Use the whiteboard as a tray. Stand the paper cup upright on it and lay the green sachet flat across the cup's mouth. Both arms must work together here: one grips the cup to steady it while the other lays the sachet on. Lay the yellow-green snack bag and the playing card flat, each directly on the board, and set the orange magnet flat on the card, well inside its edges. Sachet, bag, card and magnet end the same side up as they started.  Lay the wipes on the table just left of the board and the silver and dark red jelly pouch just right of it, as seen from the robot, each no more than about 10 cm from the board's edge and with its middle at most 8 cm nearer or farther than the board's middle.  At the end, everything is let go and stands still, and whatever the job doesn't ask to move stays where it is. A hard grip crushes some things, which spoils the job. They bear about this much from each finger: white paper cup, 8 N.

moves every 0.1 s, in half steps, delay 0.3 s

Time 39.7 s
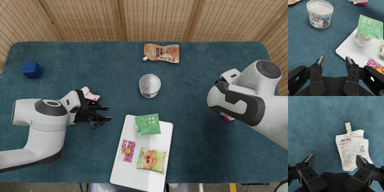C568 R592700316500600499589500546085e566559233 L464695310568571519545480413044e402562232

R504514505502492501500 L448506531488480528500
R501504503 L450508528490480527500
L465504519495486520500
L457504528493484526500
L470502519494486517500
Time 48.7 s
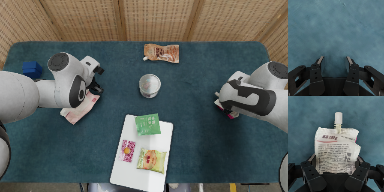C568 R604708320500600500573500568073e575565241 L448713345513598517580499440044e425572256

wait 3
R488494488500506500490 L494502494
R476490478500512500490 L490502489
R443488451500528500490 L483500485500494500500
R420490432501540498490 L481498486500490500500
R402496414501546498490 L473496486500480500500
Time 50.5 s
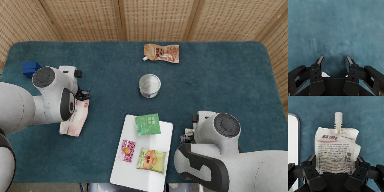C568 R556709277500600499599500488073e556552218 L428713335501598521600500498044e430567250

R502522504 L480498448499454502500
R500512504 L485498444500456500500
R498506503 L489498442500456500500
R499502502502502501514 L494498438500454500500
R499500502500502500512 L503496438500454500500
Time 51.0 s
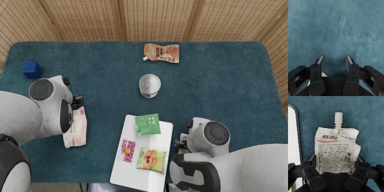C568 R552715274500600499598500481073e556554224 L421713323492598519592500540044e438564246

R500500500500500500512 L515498441500462500500
R499500502500500500505 L518498443499470502500
L537498452500488500500
L549498458500504500500
L560498464501522498500
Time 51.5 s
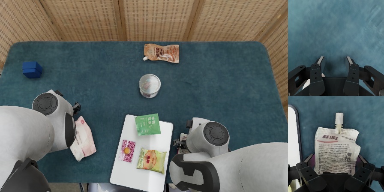C568 R552715274500600499598500481085e556554225 L421713308485598514569500572044e447562239

L562500468500534500500
L556500473500534500500
L543500475498528499500
L525500482498518499500
L515498488499512497500
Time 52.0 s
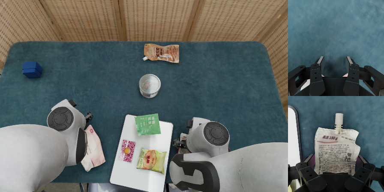C568 R552715274500600499598500480085e556554225 L435713299487598517579500561044e452560233

L504500493
L503500495
L500500496
hold
hold
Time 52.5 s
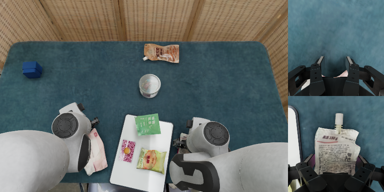C568 R552715274500600499598500480085e556554225 L441713296490598518586500550044e451558231

hold
L507500497500504500500
L514500499500510500500
L518500502500514500500
L518500502500514500500
L517500503500514500500
L518500504500514500500
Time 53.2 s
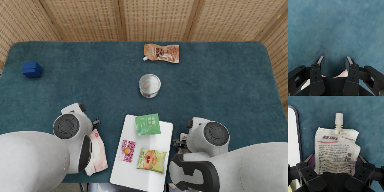C568 R552715274500600499598500480085e556554225 L443713296491598519589500546044e451558231

L518500504500514500500
L518500504500516500500
L520500503500516500500
L520500503500514500500
L517500503500512500500
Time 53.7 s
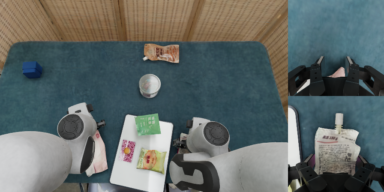C568 R552715274500600499598500480085e556554225 L448713296493598520594500533044e451558231

L514500504500512500500
L506500501500506500500
hold
hold
hold
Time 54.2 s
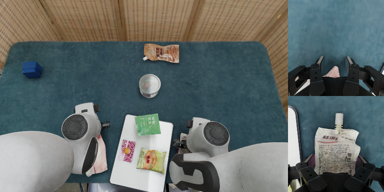C568 R552715274500600499598500480085e556554225 L452713297495598520598500521044e451558231

R500484500 L498490508
R500468500 L498482515
R507442500 L497460517
R513430498 L497446512
R535416505 L490442505
R550410510 L478446501
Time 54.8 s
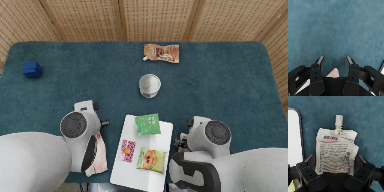C568 R552711275500600500598500480085e555553219 L452710299495598521598500522044e449557229

R548432510 L449448506500500500540e431476453
R530458504 L432442508498500499540e458478442
R509490501 L429450505498500499537e473484448
R504496498 L431454505498500499528e485488451
L447462503499500497519e487490459
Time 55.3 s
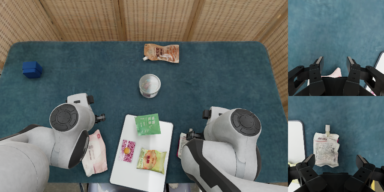C568 R561692277499600500598501480085e554549194 L448699301495598521598500521053e445552219

L463472503499500497510e490492470
L480482502e494496480
L493492500
hold
hold
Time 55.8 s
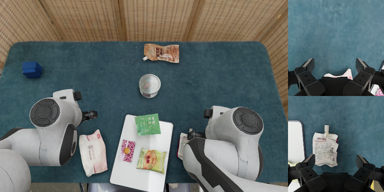C568 R562691277500600500598500480085e554549194 L439693302496598521598500522085e442551213

hold
hold
hold
hold
hold
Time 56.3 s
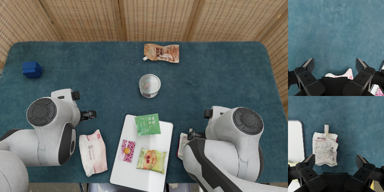C568 R562691277500600499598500480085e554549193 L439693302496598521598500522085e442551212

hold
hold
hold
hold
hold
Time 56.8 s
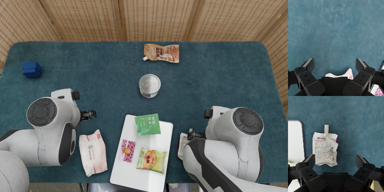C568 R562691277500600499598500480085e554549193 L439693302496598521598500522085e442551212

hold
hold
hold
hold
hold
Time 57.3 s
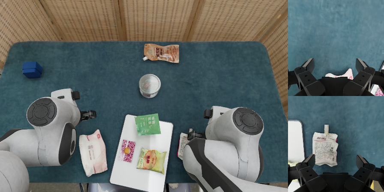C568 R562691277500600499598500480085e554549193 L439693302496598521598500522085e442551212

hold
hold
hold
hold
hold
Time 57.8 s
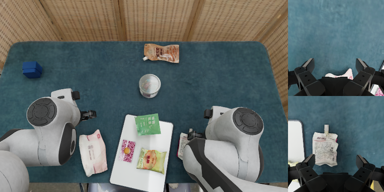C568 R562691277500600499598500480085e554549193 L439693302496598521598500522085e442551212

done
